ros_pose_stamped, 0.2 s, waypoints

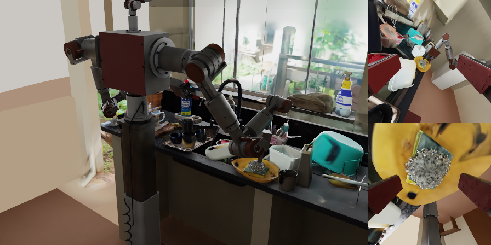R 356 -490 103, -9 10 -99, -80 -60 1, 83. L 429 -36 337, 7 -98 -17, -72 -17 67, 84. Base. Camera -1129 -1172 867, 74 58 -34, 62 -79 0
right_pose: {position: {x: 0.3563, y: -0.4895, z: 0.1026}, orientation: {x: -0.891, y: 0.449, z: 0.063, w: 0.024}}
right_gripper: {position: 0.0834}
left_pose: {position: {x: 0.4292, y: -0.0363, z: 0.3374}, orientation: {x: 0.711, y: -0.279, z: 0.278, w: 0.582}}
left_gripper: {position: 0.0838}
base: {forward: 0.0000, left: 0.0000, turn_left: 0.000}

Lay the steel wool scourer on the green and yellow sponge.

right_pose: {position: {x: 0.3463, y: -0.4871, z: 0.1450}, orientation: {x: -0.891, y: 0.449, z: 0.063, w: 0.024}}
right_gripper: {position: 0.0840}
left_pose: {position: {x: 0.4293, y: -0.0363, z: 0.3375}, orientation: {x: 0.711, y: -0.280, z: 0.279, w: 0.582}}
left_gripper: {position: 0.0837}
